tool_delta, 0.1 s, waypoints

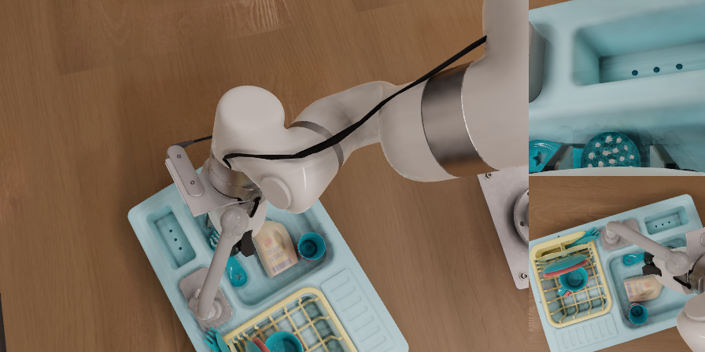R -65 762 85, -18 91 -38, -47 26 84, 50. Camera 832, 0 97 23, 100 0 0

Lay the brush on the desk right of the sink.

R500499500500500500496
